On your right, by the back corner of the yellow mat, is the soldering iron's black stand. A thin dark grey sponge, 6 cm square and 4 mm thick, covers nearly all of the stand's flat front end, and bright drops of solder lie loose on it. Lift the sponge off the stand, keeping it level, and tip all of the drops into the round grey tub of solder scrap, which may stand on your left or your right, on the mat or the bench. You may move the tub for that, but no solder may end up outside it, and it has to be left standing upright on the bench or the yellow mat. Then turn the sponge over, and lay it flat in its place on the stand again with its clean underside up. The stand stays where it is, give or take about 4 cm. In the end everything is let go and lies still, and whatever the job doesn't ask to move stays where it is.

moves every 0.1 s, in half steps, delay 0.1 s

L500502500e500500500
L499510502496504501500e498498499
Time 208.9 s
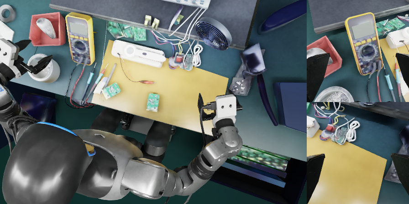C596 R526684256484560578598505517082e505668190 L395668289546561565583496445082e378664230

L497520503493508504500e495494497
L495530504489512505500e493490496
L493538506487516506500e490486494
L491544507487516506500e488484493
L489550507487518504500e485482492
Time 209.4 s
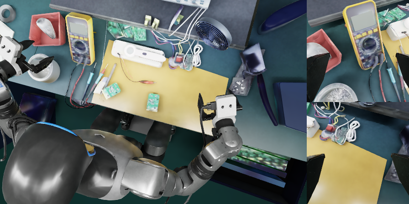C596 R526684256484560578598505517082e505668190 L393675289548567557580494440082e377662229

L487554506488516501500e485480492
L481556505491512498500e485478492
L476554504493508496500e487478491
L470550504496504495500e486476494
L462546504501498496500e486476495
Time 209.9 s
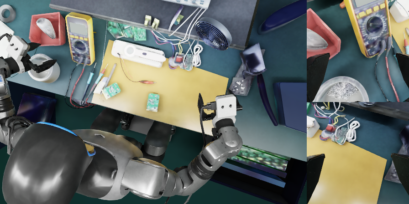C596 R526684256484560578598505517082e505668190 L388688289552573545574488434082e374658227

L452542505503492497500e488476495
L443534505506486498500e489476497
L435528503509484502500e491476496
L430520503512482505500e491478496
L428512503512480507500e493480498
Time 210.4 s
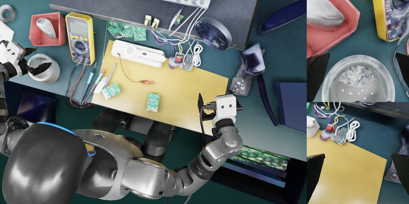C596 R526684256484560578598505517082e505668190 L375700288546573550580489441082e371653225

L430504503513480509500e494482500
L438498502513482509500e496486499
L451494503510486508500e496488501
L466492505508492506500e499492502
L481490507505496503500e499494502
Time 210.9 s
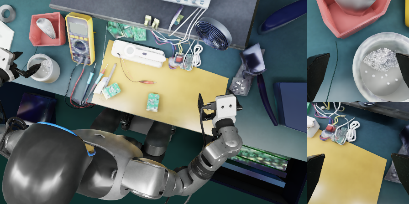C596 R526684256484560578598505517082e505668190 L364702287536573558586497450082e370650225

L491492505
L496490507
L498490507
L498490507
L498490507
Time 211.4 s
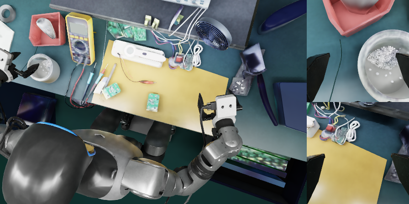C596 R526684256484560578598505517082e505668190 L362701287535573559587498450082e370650225

L497492505
L497494505
L497496503
hold
hold
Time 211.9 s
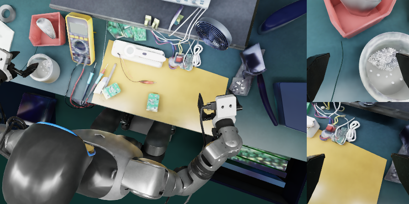C596 R526684256484560578598505517082e505668190 L362701287535572560587499451082e370650225

hold
hold
R504502501e501500502
R518510505498506501500e502500508
R534524509498512499500e506502513
R551538513493518498500e508502521
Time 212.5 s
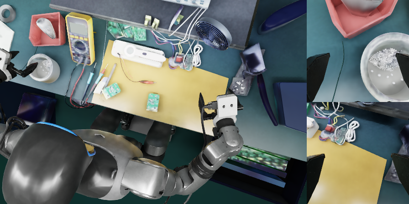C596 R527685257484560578599506515082e506668191 L362701288534572560587499451082e370650225

R562548514491522498500e511502526
R570558512489524497500e512502530
R570566506487526497500e512500530
R565568503484524496500e513500532
R560566500482522495500e513498532
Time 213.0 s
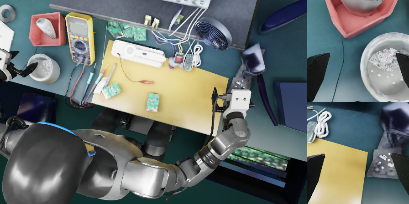C596 R542698260500566575600505496082e508668198 L362701288535572560587499451082e370650225

R551562496484518494500e510498530
R542556493484516494500e509496525
R529542494488512495500e507496519
R518526497491506496500e506496513
R511510501e504498507
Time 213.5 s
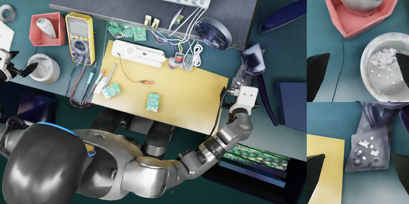C596 R550709258509574567599502484082e510668203 L362701288535572560587499451082e370650225

R507500502
R503496503
R504494505
R504494505
R504494505
R501496504
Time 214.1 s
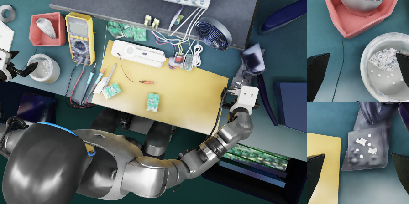C596 R551710258510575566599501484082e510668203 L362701288535572560587499451082e370650225

hold
hold
hold
R503500503502498499486 L502504499500500500460
R506504507502498499486 L504510501500500500460
R506508507500498500492 L504514501500500500473
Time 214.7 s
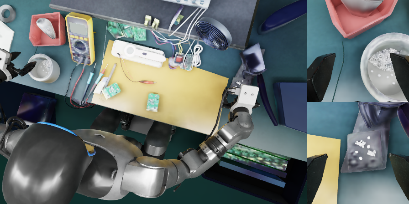C596 R551709259511574567599500484069e510667204 L362700288535571561587499451048e370650225

R505510503 L503518495498500501492
R505510503 L502520493
R505510505500498500500 L502520493
R507510504 L503520495
R507508502 L501520496
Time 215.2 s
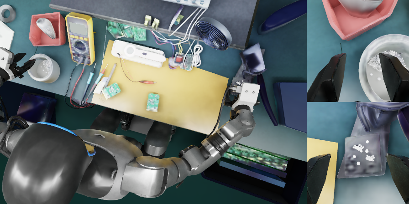C596 R552711261510574567599500485068e511667206 L363702288535571561587499451040e370651226

R505508503500498500500 L501520496
R505510505 L500522494
R506510507499496498500 L502524491
R505510505 L500520494
R503510503 L502520493
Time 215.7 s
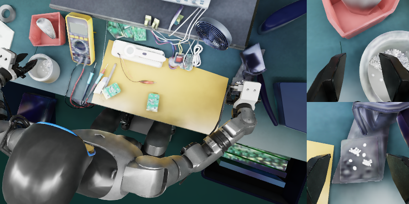C596 R554713262509573567599499487068e513666209 L363706289535571561587500451040e371653227

R503510503 L502520493
R505510503 L502524493
R504508501 L502520493
R502512501 L502516493
R501514502 L502512493
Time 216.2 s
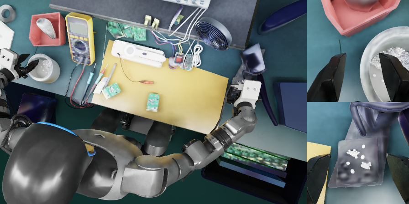C596 R554714263509574567599499488068e513665211 L363708289535571561587500451040e372655228

R501514502 L502510493
R500514500 L504508493
R500512500 L505508495
R501512498 L505506496
R501512498 L501504498
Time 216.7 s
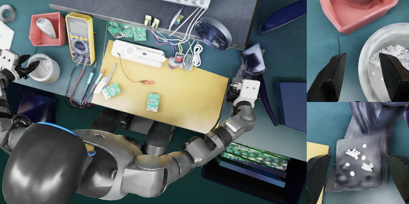C596 R554717264509573567599499488068e514664213 L363709288535572560587499451040e372655228

R499512498
R496516495
R494518493
R500500500500500500500
R500500500
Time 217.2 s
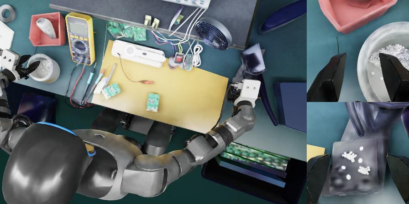C596 R556717265510572569599497488068e514663215 L363709288535572560587499451040e372655228

hold
hold
hold
hold
R498502501500500500494 L500500500500500500494
R498502501500500500494 L500500500500500500494
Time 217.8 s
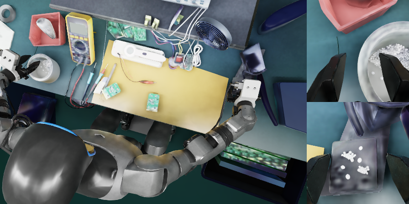C596 R556717264511572568599497488067e514663215 L363709288535572560587499451039e372655228

R498502501500500500488 L500500500500500500488
R498502499500500500488 L500500500500500500488
R499502498500500500488 L500500500500500500488
R503502497499502498488 L500500500500500500488
R503502497500502500494 L500500500500500500488
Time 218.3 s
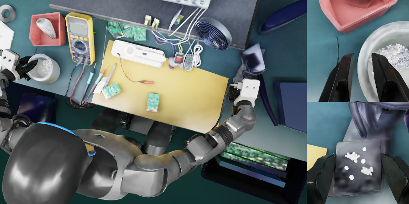C596 R555717265509572569599498489055e514663215 L363709288535572560587499451017e372655228

R503502497500502500494 L500500500500500500490
R503502497500502500494 L500500500500500500493
R503502495498502499504 L500500500500500500495
R503502495 L500500500500500500495
R503502497 L500500500500500500504
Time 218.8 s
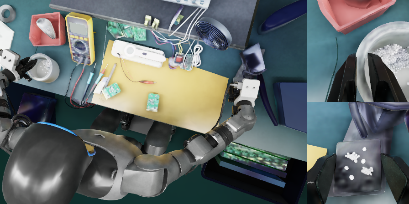C596 R555717265509572569599497489054e514663215 L363709288536572560587499450012e372655228

R503502497
R503502497
R503502497
R503502497
R503500497
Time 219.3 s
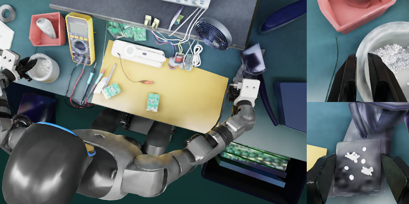C596 R555717265509572569599497489054e514663215 L363709288536572560587499450012e372655228

R503502497
R503502497
R503502497 L504478499500506500500
R503502497 L508456498500512500500
R503502497 L524424497502522499500
R503502497 L541400507507528496500
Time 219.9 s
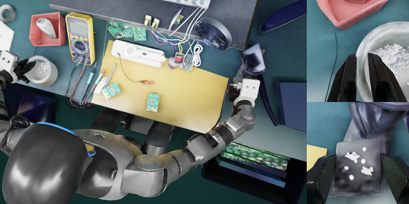C596 R555717265509572569599497489054e514663215 L363706285536574556585499447012e371652226

R503502497 L565416503507530496500
R503502497 L581440501509528493500
R503502497 L584454498509526493500
R503502497 L584466496507524496500
R503502497 L587476493507522496500
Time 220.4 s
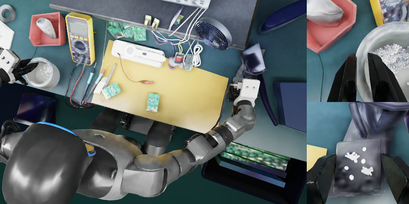C596 R555717265509572569599497489054e514663215 L375695282548574548572498431012e368643221

R503502497 L589482490505522496500
R503500497 L559486494505514496500
R503502497 L559488494503510497500
R503502497 L569490494503510497500
R503502497 L586492487503514497500
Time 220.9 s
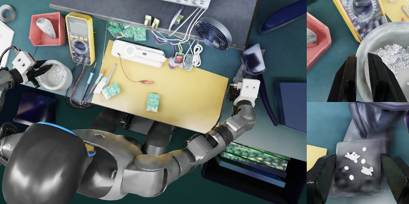C596 R555717265509572569599497489054e514663215 L392693280554573543563499422012e368641219

R503502497 L559492490503510497500
R503502495 L561496487499510498500
R503502497 L570496491499508498500
R503500497 L588496488499510496500
R503502495 L561496489499506496500
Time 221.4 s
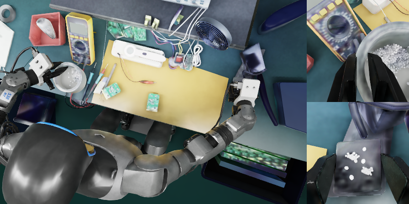C596 R555717265509572569599497489054e514663215 L407692279557572540557501418012e368641222

R503502495 L561500487497506497500
R503502497 L570500489
R503502495 L588498486499508498500
R503502495 L559504482495506497500
R503502497 L557508480493506498500
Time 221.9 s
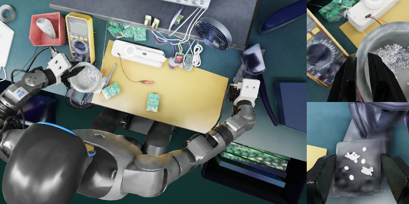C596 R555717265509572569599497489054e514663215 L421692278559571538553501416012e369643229

R503502495 L566506484496504499500
R503502495 L586502482498506499500
R503502497 L557510474492506500500
R503502495 L554516471490506501500
R503502495 L565512478494506502500
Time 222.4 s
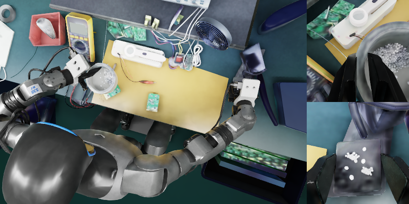C596 R555717265509572569599497489054e514663215 L434692277559572537552501415012e373650238

R503500497 L586502481498508499500
R503502497 L554508477494508502500
R503502495 L551510476493508504500
R503502495 L564506484496508501500
R503502497 L585500485498510499500
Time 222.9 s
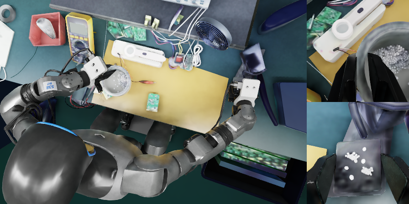C596 R555717265509572569599497489054e514663215 L450692275562570534548500412012e382660246

R503502497 L548506487499506502500
R503502497 L552506486499506502500
R503502495 L563502489
R503500497 L588496486499508498500
R503500497 L553500490498506501500
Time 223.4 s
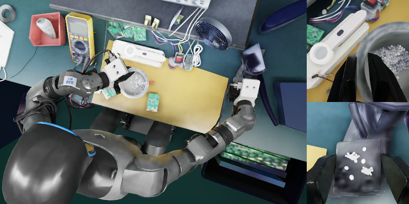C596 R555717265509572569599497489054e514663215 L463693274562571532546500411012e395667253

R503502495 L553502490498508501500
R503502495 L566498490500508500500
R503502497 L589492490501508498500
R503502495 L557496495
R503502495 L555500495504506499500
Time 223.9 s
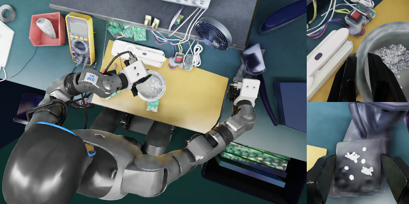C596 R555717265509572569599497489054e514663215 L476694272563572528542498409012e409669256

R503500497 L569498494504508499500
R503502495 L589494492503510495500
R503502495 L583508492501510498500
R503502495 L570520497503506497500
R503502495 L559518496503506497500
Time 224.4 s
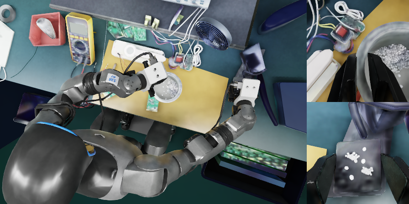C596 R555717265509572569599497489054e514663215 L491698271563574525538499408012e421668257

R503502497 L543518497505506495500
R503502495 L528516496505506495500
R503502495 L522514496505506495500
R503500497 L521510494503506495500
R503502497 L521504492503506495500
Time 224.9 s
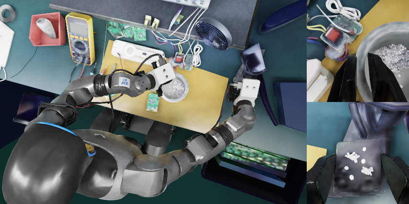C596 R555717265509572569599497489054e514663215 L495705271562574525537500407012e425668257

R503502495 L519498493502506493500
R503502495 L518494491504506493500
R503500497 L519494493504506493500
R503500497 L515498494503504495500
R503502495 L517498493503504495500
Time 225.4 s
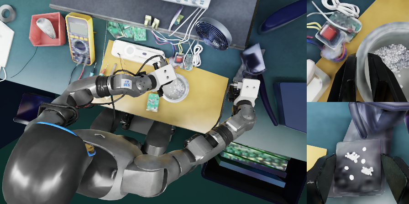C596 R555717265509572569599498489054e514663215 L495708271563574525537500407012e425668256

R503502495 L515496494503504495500
R503502495 L512496492503506497500
R503502495 L510494491501506498500
R503502497 L510494491
R503502495 L508494492
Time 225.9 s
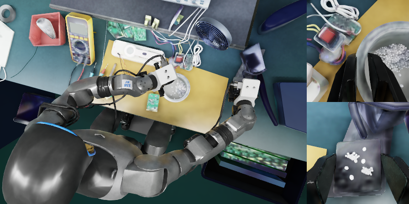C596 R555717265509572569599497489054e514663215 L496708271564572525537499407012e425668256

R503502495 L508494492
R503502495 L509494493
R503502495 L507494496
R503502497 L505494496
R503502495 L504494499
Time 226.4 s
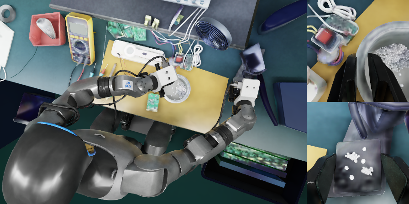C596 R555717265509572569599497489054e514663215 L497708270565572524535500406012e426668256

R503502495 L504496499
R503500497 L502496499
R503502495 L502496501
R503502495 L502496501
R503500497 L502496501
R503502495 L502496501
R503502495
R503502497
R503502495
R503502495
R499494496501502502500 L500500500500500500518
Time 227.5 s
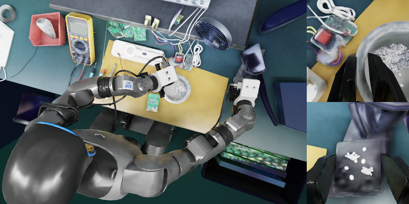C596 R555717265509572569599497489054e514664214 L497708270565572524534500406012e426668256

R495486495503500503500 L500500500500500500518
R492478486 L493474498500500500511
R489470482504498505500 L487450497
R485450490507490504500 L471438493
R486436495509482502500 L459444495
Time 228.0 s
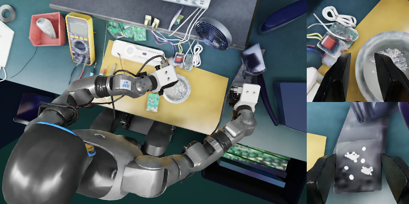C596 R554714259509574567599498489054e514665208 L496700270566571525534501406029e424668257

R481422497507472502500 L457456493484502496500
R475410499507464502500 L460470490470504490500
R478434504507472502500 L473486493475504490500
R457452503507472502500 L475486490472506489500
R437462499505468503500 L468484490467506486500
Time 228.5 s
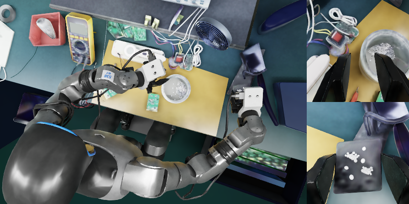C596 R550702257496573568600499508054e515663201 L489692269571569515532487406029e417667259

R420464497504462501500 L459482493463506485500
R413472501507462502500 L459480493465506485500
R424480502505468503500 L467482493472506487500
R423482500505470503500 L469484492472504489500
R418484498505470503500 L467484493472504489500
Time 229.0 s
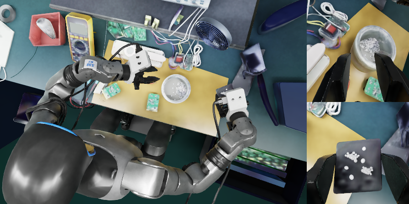C596 R536698256481573566596499529054e512663194 L482688269578563499527465410029e409666260

R414486495505470503500 L464484496472504489500
R414484495504470501500 L462484496470504488500
R411484493502468501500 L460482497470504488500
R413486493502468501500 L460484499470502488500
R417488492502470501500 L464484497470502490500
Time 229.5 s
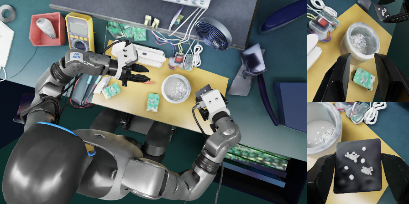C596 R517696254466572560586498551054e509664189 L474683269583553484519445418029e401664259

R425490492502474501500 L466486499473502491500
R436492493501478502500 L468488498477502492500
R448494493501482502500 L473490499479502493500
R457494493501484502500 L477492500482500495500
R474496495501490502500 L478494502482500495500
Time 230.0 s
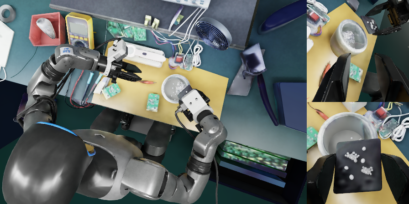C596 R505695254457571555578499562054e507665187 L470680268586545475513434426029e397662258

R484496496 L476492503482500495500
R493498496 L476494503484498496500
R495496495 L478496504485498498500
R495498497 L480496503484498496500
R495496497 L480494503484498496500
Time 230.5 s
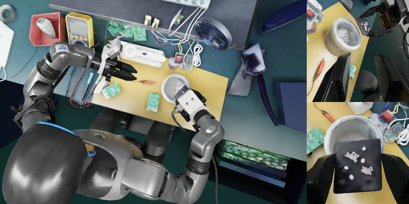C596 R503695253455571554576499565054e507665187 L466678268587539470509427432029e395661258

R498496499 L480494503487498497500
L482496503489498499500
L487500504492498500500
L490500503494498500500
L491502505494496502500
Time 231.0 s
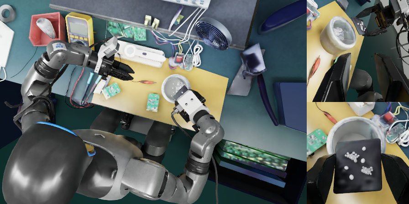C596 R502695253454571554576499565054e507665187 L464677268588535467506424436029e394660258

L491504505
L491504505
L494500502
hold
hold
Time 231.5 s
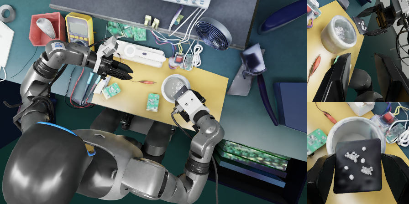C596 R502694253454571554576499565054e507665187 L463677268588535468508423437029e393660258

hold
hold
hold
R500510500492492492500
R500518500483486484500
R498518499484488486500
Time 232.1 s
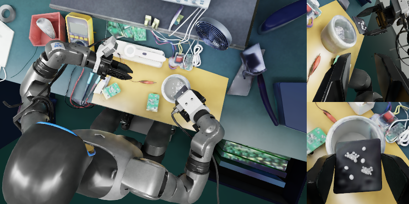C596 R503695253456575550573498568054e509664189 L463677268588535468508422437029e393660258

R497518497479490485500
R498516499476486482500
R498514501474484474500
R497514497472486473500
R499512496472488473500
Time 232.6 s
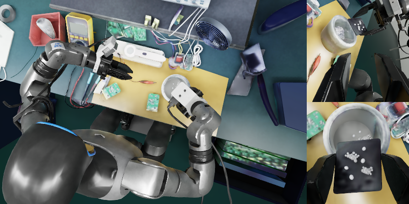C596 R502698254464588532565499576054e515661197 L463677268588535468508422437029e393660258

R501510498471488471500
R501508496471488471500
R503508495473488468500
R505508495473490468500e520460571
R505508495473490468500e515458577
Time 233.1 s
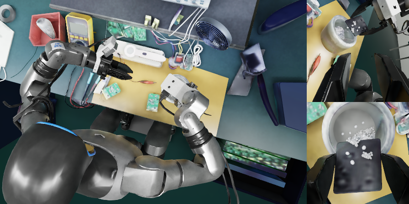C596 R502697256483598512556499583054e521656210 L463677268588535468508422437029e393660258

R504508491480496481500
R504512484485500492500
R508508492495504495500
R509502502
R508498506
